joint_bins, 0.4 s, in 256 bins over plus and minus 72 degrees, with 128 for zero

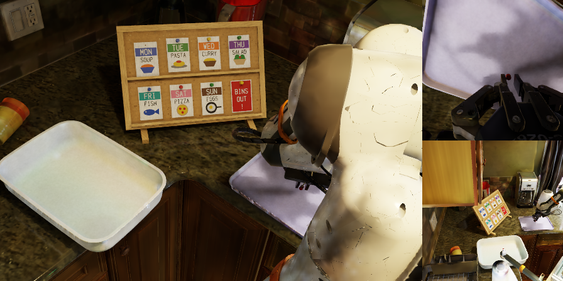R joints 9 -3 -25 -152 -5 161 3, 449 -125 38, 17 -4 -98, 26 96 0, 17. Camera -255 192 837, 73 -8 -68, -4 -100 8

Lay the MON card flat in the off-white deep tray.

133 120 134 137 125 112 130 78
